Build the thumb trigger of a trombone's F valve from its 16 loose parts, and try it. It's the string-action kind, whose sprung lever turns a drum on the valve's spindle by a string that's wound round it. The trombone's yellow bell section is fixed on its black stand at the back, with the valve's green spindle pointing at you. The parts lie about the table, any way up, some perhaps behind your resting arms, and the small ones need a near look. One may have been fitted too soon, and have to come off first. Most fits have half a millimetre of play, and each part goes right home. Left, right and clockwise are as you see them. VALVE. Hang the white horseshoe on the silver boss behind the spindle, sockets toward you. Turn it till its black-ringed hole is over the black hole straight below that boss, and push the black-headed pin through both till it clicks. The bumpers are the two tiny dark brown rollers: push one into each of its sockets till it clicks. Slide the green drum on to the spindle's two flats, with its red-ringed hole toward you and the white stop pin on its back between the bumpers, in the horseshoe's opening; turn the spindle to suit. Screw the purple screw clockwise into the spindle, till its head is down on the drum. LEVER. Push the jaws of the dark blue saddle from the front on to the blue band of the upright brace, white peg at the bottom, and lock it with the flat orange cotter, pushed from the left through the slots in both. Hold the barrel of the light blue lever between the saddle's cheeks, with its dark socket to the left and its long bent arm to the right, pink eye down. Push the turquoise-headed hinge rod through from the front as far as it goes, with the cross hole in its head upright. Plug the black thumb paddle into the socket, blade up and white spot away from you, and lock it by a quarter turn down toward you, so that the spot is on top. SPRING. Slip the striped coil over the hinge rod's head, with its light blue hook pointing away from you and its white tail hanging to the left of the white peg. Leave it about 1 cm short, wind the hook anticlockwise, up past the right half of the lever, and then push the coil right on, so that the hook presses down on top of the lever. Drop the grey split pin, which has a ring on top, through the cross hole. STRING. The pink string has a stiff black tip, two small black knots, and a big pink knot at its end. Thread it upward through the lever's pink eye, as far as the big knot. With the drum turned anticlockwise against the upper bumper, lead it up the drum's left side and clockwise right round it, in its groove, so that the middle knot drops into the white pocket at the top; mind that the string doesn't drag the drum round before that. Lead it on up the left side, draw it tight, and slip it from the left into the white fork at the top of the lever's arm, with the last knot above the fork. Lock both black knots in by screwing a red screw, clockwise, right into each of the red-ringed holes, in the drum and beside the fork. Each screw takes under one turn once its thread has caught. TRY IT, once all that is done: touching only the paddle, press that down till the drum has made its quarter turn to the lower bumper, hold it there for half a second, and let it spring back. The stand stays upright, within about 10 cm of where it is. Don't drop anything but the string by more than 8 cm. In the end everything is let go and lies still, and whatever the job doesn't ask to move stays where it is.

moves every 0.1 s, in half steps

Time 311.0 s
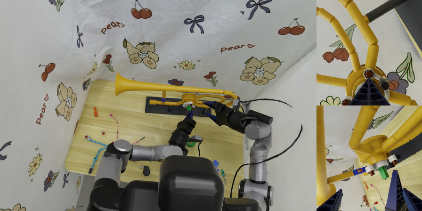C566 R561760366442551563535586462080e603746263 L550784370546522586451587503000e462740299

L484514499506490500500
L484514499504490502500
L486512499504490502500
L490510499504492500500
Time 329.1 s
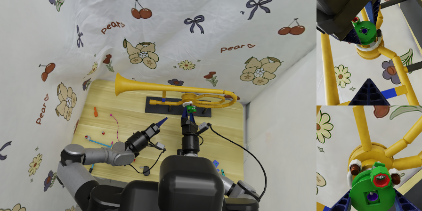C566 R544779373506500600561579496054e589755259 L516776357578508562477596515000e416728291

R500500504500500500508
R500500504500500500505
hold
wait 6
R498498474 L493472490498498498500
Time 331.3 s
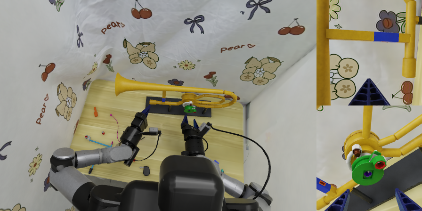C566 R545777360502530595581556481061e600750258 L492769373547512587508598482002e410725286

R479508485479480479500 L446510535483472481507e499512486
R475504482481476479500 L444514530481472481508
R469500480483472483500 L444514528483472481505
R466498476487472483500 L443516524483472481513
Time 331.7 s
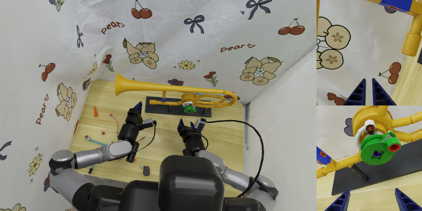C566 R539779355490544589591541490061e605744264 L479773379530520593526592472013e410727285

R464496474489470483500e517476523 L441522520483472481510
R462494470489466485500 L443522516485472481513
R462488470491466485500 L443524512483472481509
R460486466495466484500 L446526507483472481514
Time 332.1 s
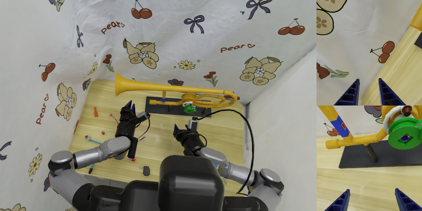C566 R530778349475553581595530510061e609738270 L467778381514529595545583468030e409728284

R460486464495466486500 L446524505483472483510e501510490
R460488462495464488500 L448528499483472483506
R458484465497464488500 L448528495483470481500
R477490479497480492500 L451532491481472481500
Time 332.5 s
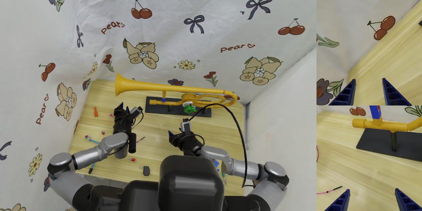C566 R522775342461559571592523532061e612731275 L456785380499542591563571468038e409729283

R494494496500494498500 L453530489483472483500
L453532483483470483500
L459534479483472481500
L462534476483472483500
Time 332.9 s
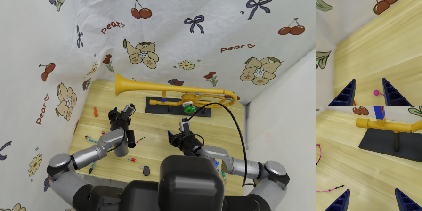C566 R522775342460559570592522533061e612730276 L447793376487555583578558474038e409729282

L462534472481472483500
L470532470481472481500
L468530468481472483500
L476530463481474483500
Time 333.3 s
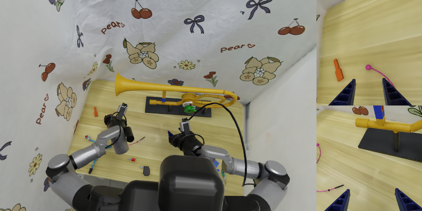C566 R522775342460559570592522533061e612730276 L440800369479569569589543484038e409730282

L478530461481474483500
L481528459479472483500
L485526455479472483500e503514490
L493524452479474481500e503514486
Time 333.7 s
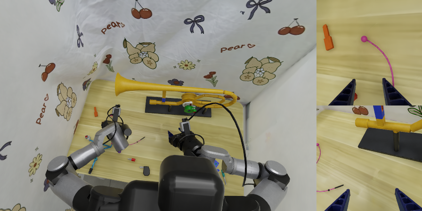C566 R522775342460559570592522533061e612730276 L437806359477582553596529496038e409731280

L495526448479474481500
L497520452479474483500
L503518448477474483500
L507514449479474481500
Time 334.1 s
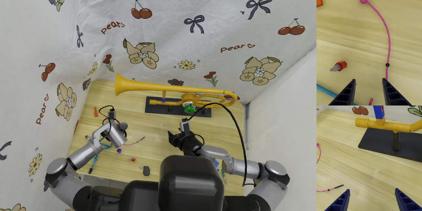C566 R522775342460559570592522533061e612730276 L438811347480592533598517511038e409732279

L511512447479476481500
L515508445477476481500
L518504443475476482500
L519502449477480483500
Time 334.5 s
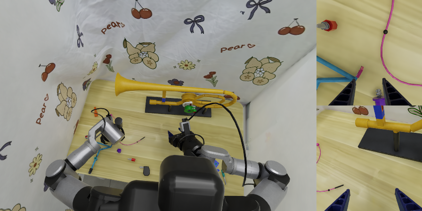C566 R522775341460559570592522533061e612730276 L441813335490599513596507526038e409732278

L517500459483484487500
L514500467485486489500
L509500481492492493500
L505500486494492494500
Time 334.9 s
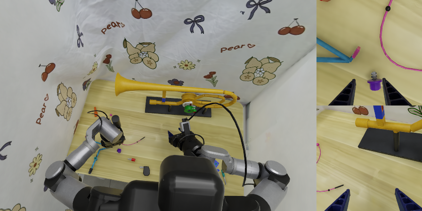C566 R522775341460559570592522533061e612730276 L444813328496600504594503533038e409733277

L509500479492492495500
L507500484494494494500
L507500488496494494500
L505500490496494496500
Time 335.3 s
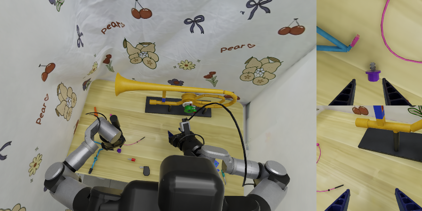C566 R522775341460559570592522533061e612730276 L445813325500600499593501537038e408733276

L503500490496496496500
L503500490496496496500e494488504
L503500490496496498500e492488506
L503500492496496498500
